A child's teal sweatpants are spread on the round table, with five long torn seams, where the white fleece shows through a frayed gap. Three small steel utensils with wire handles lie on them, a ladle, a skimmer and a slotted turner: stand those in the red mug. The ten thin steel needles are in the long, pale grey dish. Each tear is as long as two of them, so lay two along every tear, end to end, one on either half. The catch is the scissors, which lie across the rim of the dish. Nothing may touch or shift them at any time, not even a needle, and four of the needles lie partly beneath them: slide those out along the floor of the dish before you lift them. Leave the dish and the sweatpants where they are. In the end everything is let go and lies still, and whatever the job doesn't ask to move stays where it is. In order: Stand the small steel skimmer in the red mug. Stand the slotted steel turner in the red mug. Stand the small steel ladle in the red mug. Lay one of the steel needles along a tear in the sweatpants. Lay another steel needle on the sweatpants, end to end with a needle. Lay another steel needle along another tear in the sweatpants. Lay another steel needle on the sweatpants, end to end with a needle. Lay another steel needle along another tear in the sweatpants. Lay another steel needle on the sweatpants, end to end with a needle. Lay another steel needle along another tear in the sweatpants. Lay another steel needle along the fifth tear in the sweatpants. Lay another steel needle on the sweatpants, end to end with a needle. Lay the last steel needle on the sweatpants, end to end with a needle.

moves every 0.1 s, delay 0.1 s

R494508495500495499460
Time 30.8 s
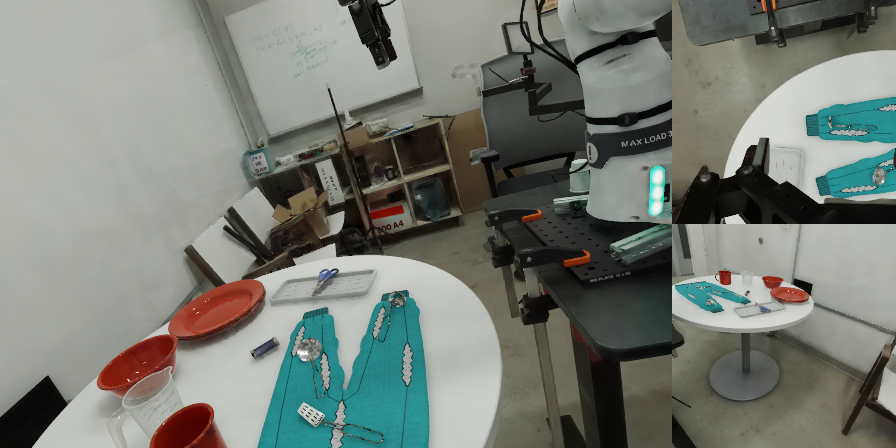C517 R526501434515599505469509405089e634423406

R489516491499490498460
R481526485499483497460
R475533480498478496460
R479527484499482497469
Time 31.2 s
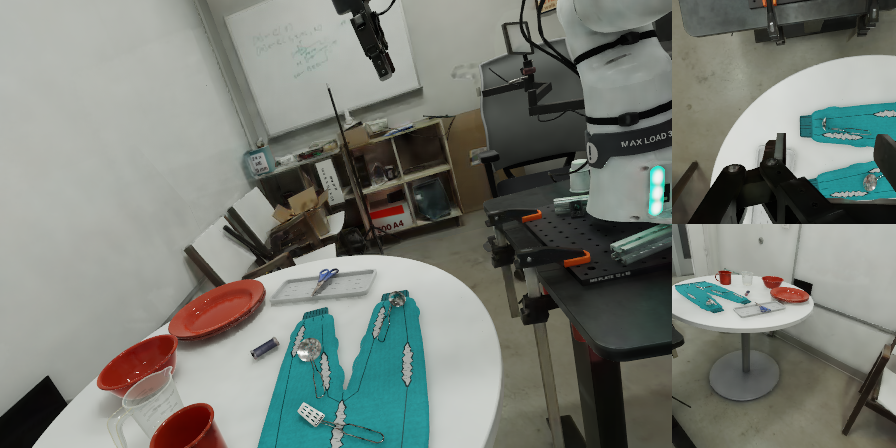C517 R524506432516599505478508403062e631422407

R477528484499481496479
R476529484499479496489
R480522487499482497500
R477524486500481497500
